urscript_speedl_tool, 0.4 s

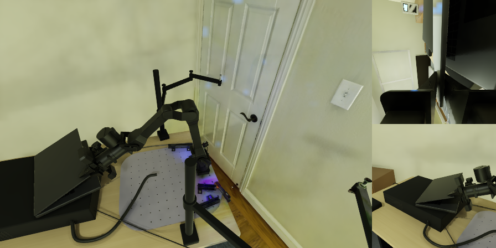R -402 604 430, -80 38 -46, 32 93 20, 4. Camera 771, 0 63 78, 100 0 0

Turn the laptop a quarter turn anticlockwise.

speedl(in_tool([0.008, 0.019, -0.047, 0.01, 0.04, -0.05]), a=5)
rq_move(255)
